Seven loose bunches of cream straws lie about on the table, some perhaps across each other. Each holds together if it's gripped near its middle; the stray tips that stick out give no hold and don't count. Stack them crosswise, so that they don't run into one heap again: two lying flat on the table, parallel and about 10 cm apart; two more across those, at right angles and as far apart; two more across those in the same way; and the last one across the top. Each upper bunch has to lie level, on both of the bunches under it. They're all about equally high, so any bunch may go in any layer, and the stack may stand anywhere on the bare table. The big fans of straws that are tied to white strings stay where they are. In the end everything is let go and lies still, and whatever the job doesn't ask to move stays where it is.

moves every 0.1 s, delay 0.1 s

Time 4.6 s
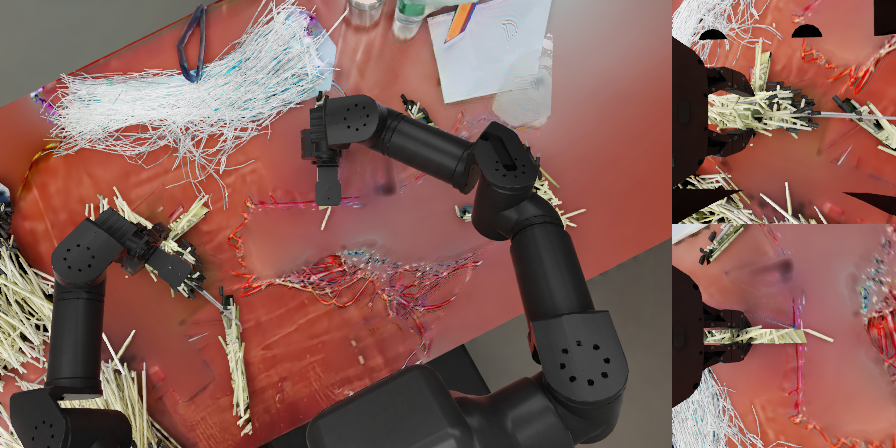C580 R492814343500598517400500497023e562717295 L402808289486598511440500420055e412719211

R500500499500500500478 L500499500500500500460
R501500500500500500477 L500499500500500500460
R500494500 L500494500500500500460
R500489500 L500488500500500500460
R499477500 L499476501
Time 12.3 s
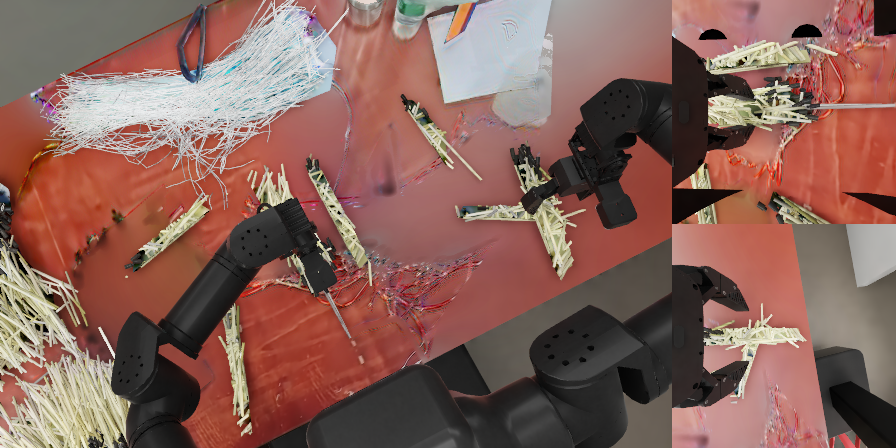C580 R610796310505598483404500472096e633684275 L476813297492598515412500453048e435728226

hold
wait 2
R499510501500498500500 L501501499500500500530
R498521502 L500500499500500500530
R497527501500498500500 L500499500500500500527
R499527500500498500500 L500498500500500500512
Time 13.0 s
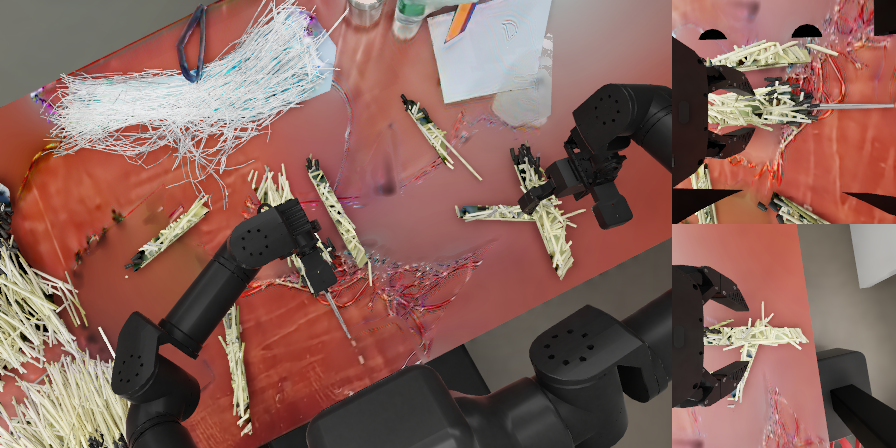C580 R609801310506599484405501470096e632686276 L476813297492598516412500453069e435728226

R499520499499499500460 L500490500
R499514499499500500460 L500481500
R499507500500500500460 L495473502499495499500
R500503500500500500460 L491470502498489498500
R500501500500500500460 L483471502497482497500
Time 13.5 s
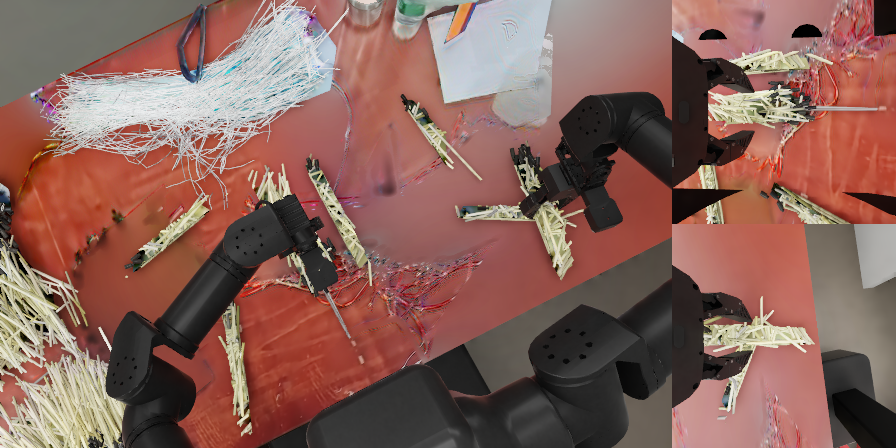C580 R609808310506598483405500468055e630691278 L476806296492599513414499449076e433727226

R499500500500500500460 L478473501496478496500
R499500500500500500464 L471482501495476495500e484492494
R499499500500500500465 L468488500496476495500e483491493
R499494500500500500465 L462493502496475496500
R499489500 L464496501496476495500
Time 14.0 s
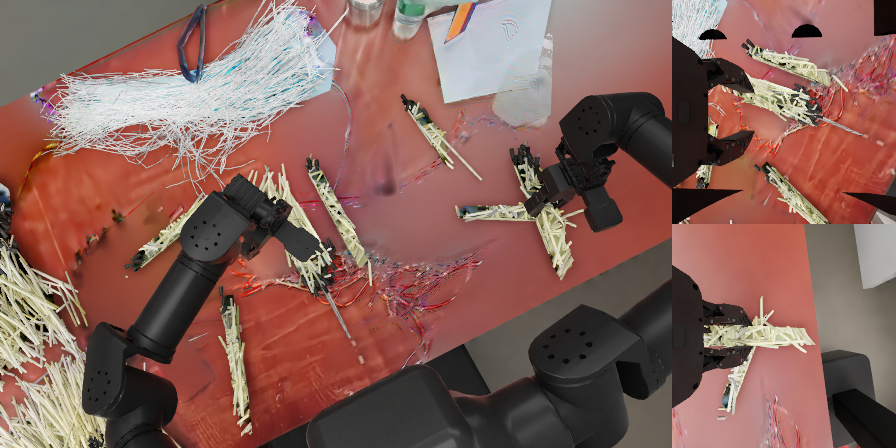C580 R609808310506598483405501468036e630690278 L463796296497600503441500419076e426724223

R500477501 L464499500497476494500
R500467503 L463501498497475494500
R500467504 L464501499498475493500
R500472504 L465500500498475493500e485495488
R499484502 L464501499499475493500e485494487
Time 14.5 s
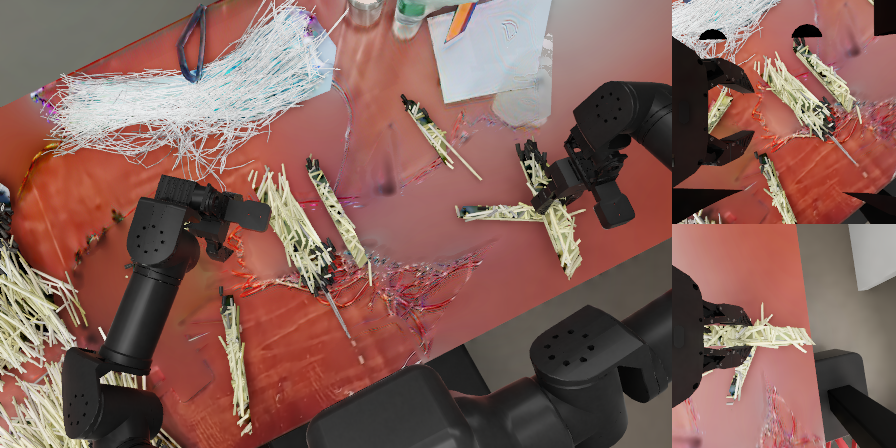C580 R609796310506598483405501468036e632685276 L446795296509600499481500402076e420724217

R499494503 L461500500500476494500
R499498501 L463499500500476493500
L464501499500475493500
L464502500501475494500
L464503499502475493500
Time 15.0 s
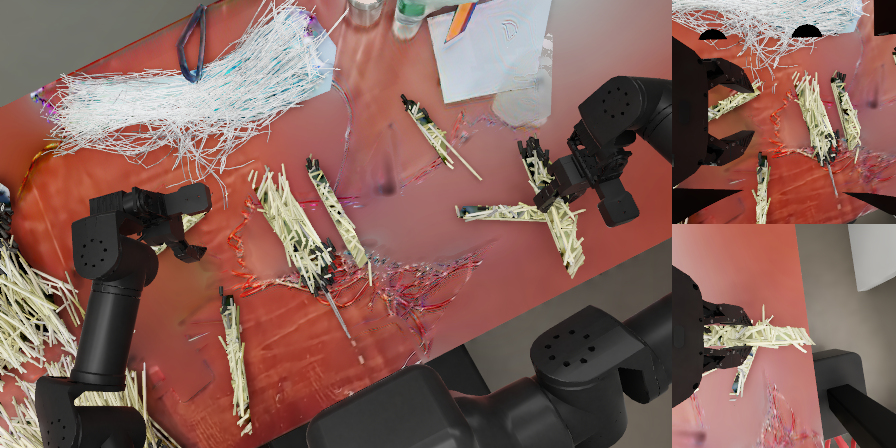C580 R609794310506598483405501468036e633684275 L428795297520598505525500403076e415724210

L466504499503477494500
L467506498502478495500
L476508499502482495500
L480510499502485496500
L487509498501489497500
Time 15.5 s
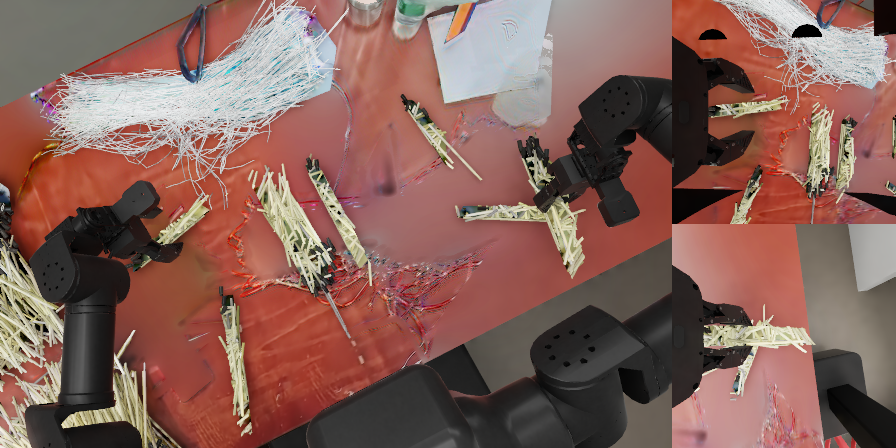C580 R609794310506598483405501468036e633684275 L413798298525595519558500419076e413726204

L491507497501492498500
L495504498501496499500
L497502498
hold
hold
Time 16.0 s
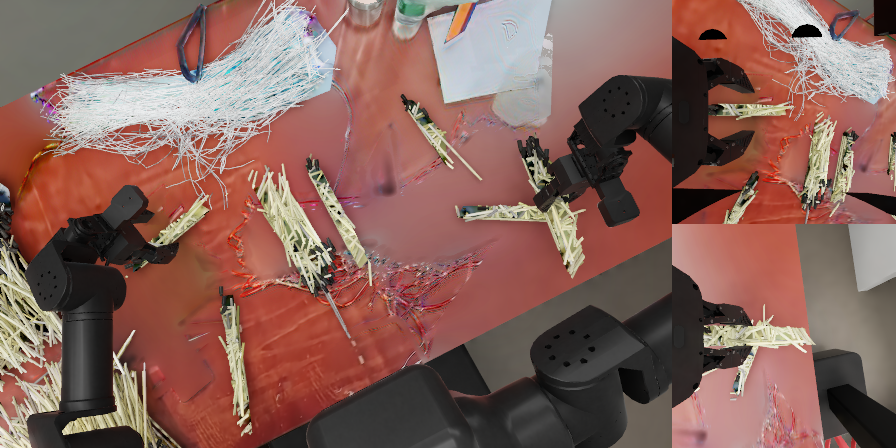C580 R609794310506598483405501468036e633684276 L411801297526594522565500424076e414727202

R491500500500503500490 L499510500
R482500500500506500490 L498521501
R469502501500510501490 L500528499
R460503500500512500490 L500528499
R449503498499515500490 L500522498499500500460
R441503497499517500490 L501515498499500500460
